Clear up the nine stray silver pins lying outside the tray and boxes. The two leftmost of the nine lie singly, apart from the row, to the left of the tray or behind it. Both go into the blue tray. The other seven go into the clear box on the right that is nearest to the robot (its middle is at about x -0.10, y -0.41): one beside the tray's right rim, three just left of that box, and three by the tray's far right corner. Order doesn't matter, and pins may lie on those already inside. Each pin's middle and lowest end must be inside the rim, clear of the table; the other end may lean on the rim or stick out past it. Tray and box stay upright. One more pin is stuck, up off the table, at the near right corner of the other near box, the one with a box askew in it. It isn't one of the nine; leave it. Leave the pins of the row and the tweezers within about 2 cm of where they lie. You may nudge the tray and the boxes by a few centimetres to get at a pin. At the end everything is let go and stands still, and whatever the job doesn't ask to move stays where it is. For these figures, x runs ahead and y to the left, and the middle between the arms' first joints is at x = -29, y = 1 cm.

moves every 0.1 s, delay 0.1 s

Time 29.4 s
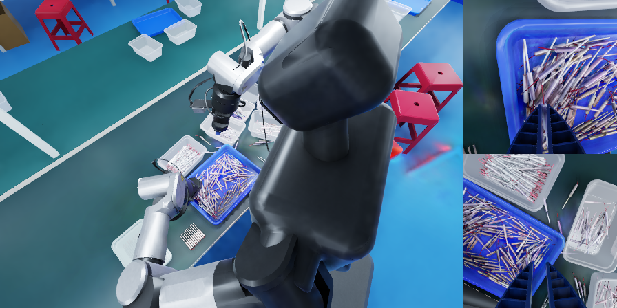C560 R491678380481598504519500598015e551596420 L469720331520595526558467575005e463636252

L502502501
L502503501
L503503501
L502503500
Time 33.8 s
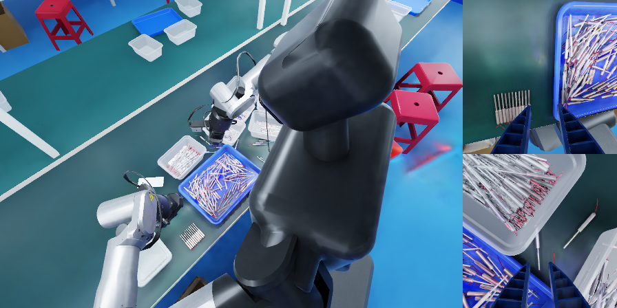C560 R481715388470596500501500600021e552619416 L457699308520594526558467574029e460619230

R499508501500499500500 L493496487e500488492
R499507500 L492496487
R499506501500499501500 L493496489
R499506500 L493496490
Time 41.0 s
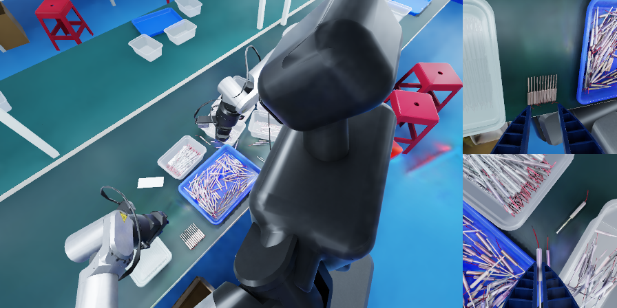C560 R490708391469595502499497600005e561612420 L448695293520594526558467575029e462609220

R528492506501500501496
R530497511502500501496
R532500511502500500496
R533500511503500500496
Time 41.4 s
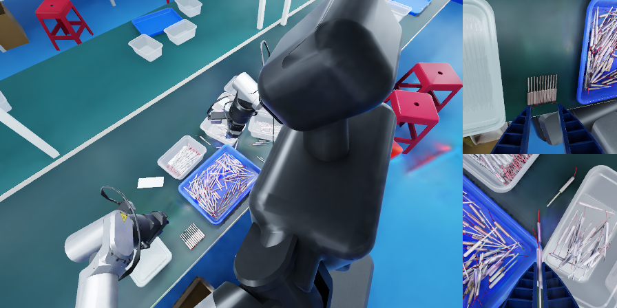C560 R502706395468595505499495600005e572606422 L448695293520594526558467575029e462609220

R534500511
R534500510502500499496
R534500512
R534500511502500500496
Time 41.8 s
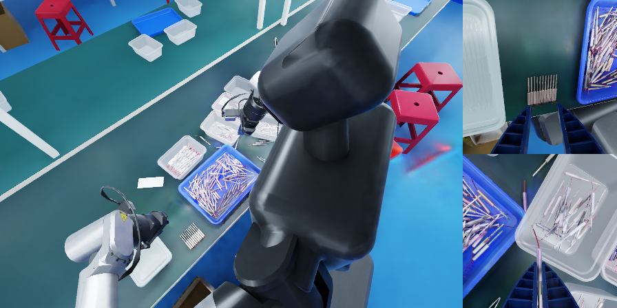C560 R516706399468595508499491600005e582598421 L448695293520594526558467575029e462609220

R534500513
R534501510502500499496
R534500512503500499496e518481494
R534501510
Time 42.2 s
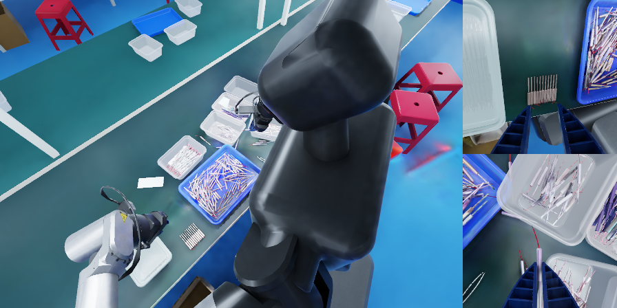C560 R529706405468594512499487599005e589590420 L448695293520594526558467575029e462609220

R532506513502500500496
R531510516
R530512515502500499496
R521518516
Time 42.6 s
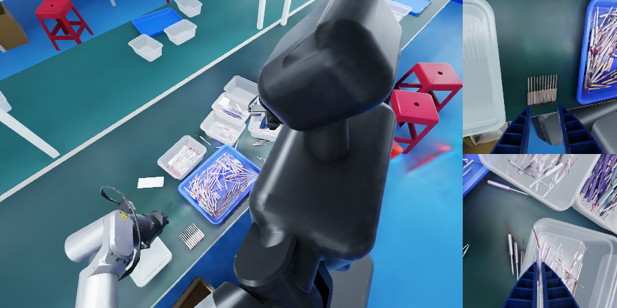C560 R541709411468593515498484599005e593586418 L448695293520594526558467575029e462609220

R513522513
R507521512
R503512507
R502509505e509512498
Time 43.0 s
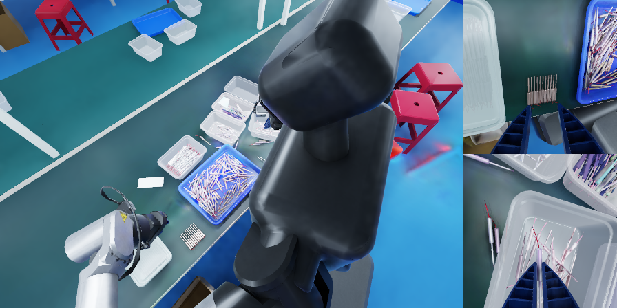C560 R545716415469594515498483599005e595590418 L448695293520594526558467575029e462609220

R501510505e511514497
R503511507
R502509505
R500506504501501500496
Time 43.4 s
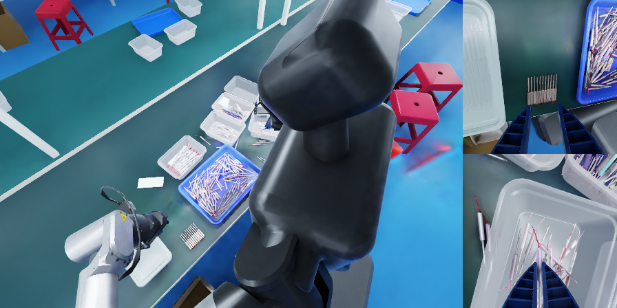C560 R547720417469594515499483599005e597593417 L448695293520594526558467575029e462609220

R499505503
R499505504
R499505505e510509496
R499505503e512510495
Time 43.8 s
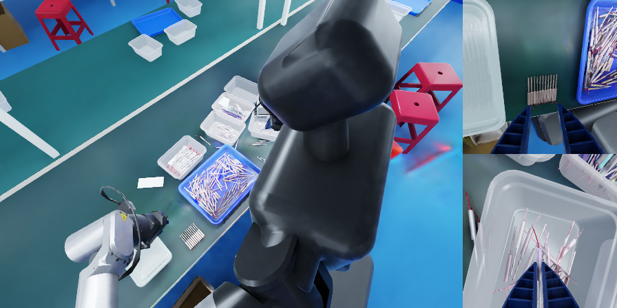C560 R547722419469594516498483598005e598596417 L448695293520594526558467575029e462609220

R500504503
R500502502
R498500501
R497499500
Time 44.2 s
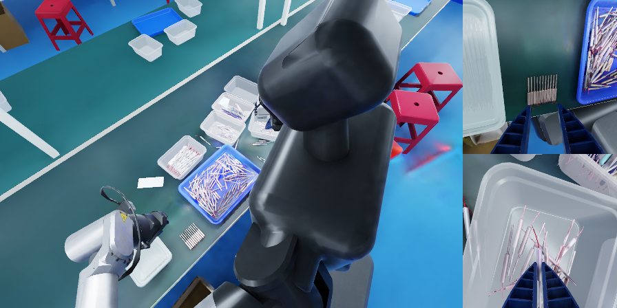C560 R547723419469594516499483598005e600598416 L448695293520594526558467575029e462609220

R497499500
R498499500
hold
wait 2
R499500500500499500514
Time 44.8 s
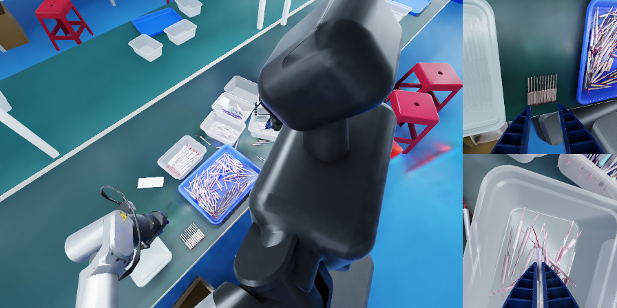C560 R547723419469594516499483598005e600598416 L448695293520594526558467575029e462609220

R499500500500500500509
R500500500500500500505
hold
hold
